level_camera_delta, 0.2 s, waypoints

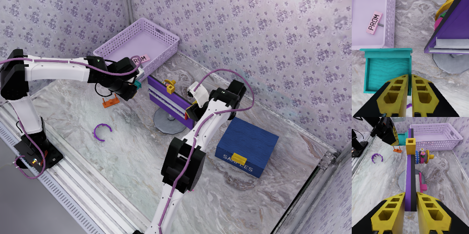R 53 880 642, -59 62 52, 67 1 74, 18. L -183 928 757, 26 87 42, 77 9 -64, 4. Camera 1057, 0 82 57, 100 1 0

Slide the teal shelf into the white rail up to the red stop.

R500500500500500500499 L512492498498504495496
